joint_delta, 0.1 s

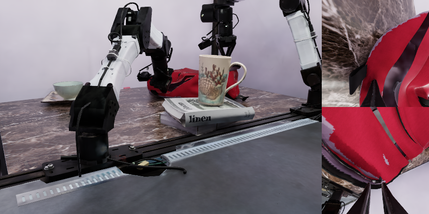R joints 24 111 109 -87 9 -38, 351 -292 171, 5 -14 -99, 86 -50 12, 25. L joints -46 148 127 -33 -3 -79, 451 -49 34, 44 -39 -81, 42 -70 57, 0. Camera -552 563 269, 83 -49 -25, -51 -86 -1

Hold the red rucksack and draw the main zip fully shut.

R500500500500500500501 L484511511550523494500
